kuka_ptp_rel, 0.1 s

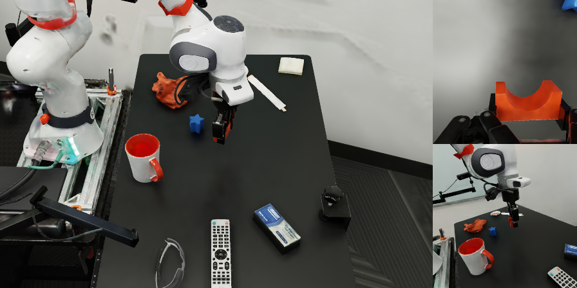R joints -23 1 18 -151 -4 151 17, 425 -35 93, -2 -1 -100, 31 95 -1, 61. Camera 432 -1052 1079, -2 70 -71, 100 3 0

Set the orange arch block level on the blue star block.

PTP_REL {A1 1.01, A2 -1.26, A3 0.82, A4 -1.58, A5 1.06, A6 0.38, A7 0.84}
GRIP(20.8)
